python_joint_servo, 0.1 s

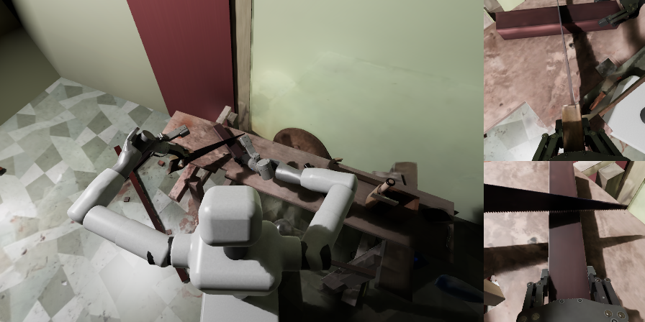R joints 83 33 -109 -95 99 11 -28, 549 14 39, 65 47 -59, 58 -81 0, 49. L joints -98 68 99 -90 -57 40 -49, 496 265 127, 32 -50 -80, -83 -55 1, 24. Camera -162 -29 1145, 52 3 -85, 4 -100 -1
right.servo_j([1.444, 0.579, -1.900, -1.651, 1.729, 0.188, -0.482])
right.gripper.move(0.049)
left.servo_j([-1.706, 1.192, 1.725, -1.576, -0.988, 0.703, -0.852])
left.gripper.move(0.024)

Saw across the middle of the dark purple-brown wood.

right.gripper.move(0.005)
left.servo_j([-1.676, 1.036, 1.707, -1.494, -1.044, 0.740, -0.776])
left.gripper.move(0.000)
